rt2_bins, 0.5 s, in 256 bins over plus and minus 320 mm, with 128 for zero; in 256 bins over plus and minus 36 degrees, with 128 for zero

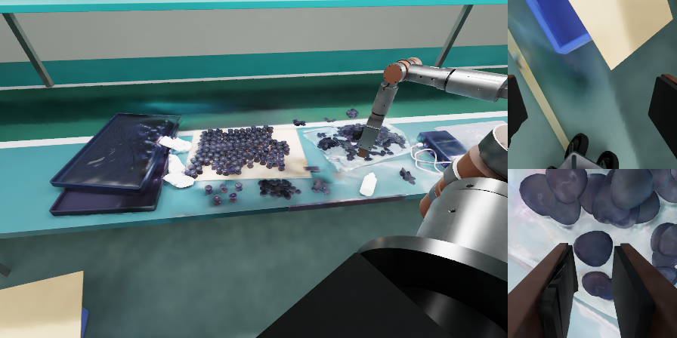R 458 -766 33, 0 0 -100, 40 -92 0, 19. L 563 459 -35, 24 2 -97, 64 -76 15, 72. Base. Head -35 43. Camera 138 -45 582, 59 -43 -68, -58 -81 0

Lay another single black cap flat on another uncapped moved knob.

0 128 128 137 128 128 128 206 128 128 128 128 128 128 1 128 128 128 128 128
